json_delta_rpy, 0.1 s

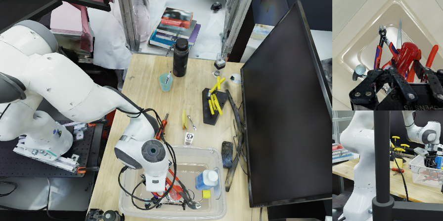R 495 -177 52, 0 0 -100, 72 69 0, 41. Camera 530 -382 977, -1 50 -86, 100 1 0

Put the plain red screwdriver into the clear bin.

{}
